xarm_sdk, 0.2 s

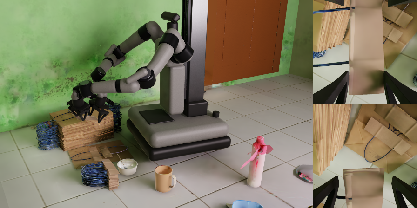R 472 -36 217, 32 -12 -94, -54 79 -28, 71. L 557 33 261, -9 -32 -94, -54 81 -23, 47. Base. Camera 740 1683 921, -32 -88 -34, -94 34 0
right.set_servo_cartesian([472.3, -36.0, 216.8, -163.3, 10.8, -142.7])
right.set_gripper_position(670)
left.set_servo_cartesian([556.8, 33.2, 261.1, -166.4, -14.3, -149.4])
left.set_gripper_position(439)
base.move(0.0, 0.0, 0.0)

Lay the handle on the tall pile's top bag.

right.set_servo_cartesian([472.0, -36.1, 217.1, -163.2, 10.5, -142.3])
right.set_gripper_position(412)
left.set_servo_cartesian([557.0, 33.2, 261.2, -166.4, -14.3, -149.4])
left.set_gripper_position(392)
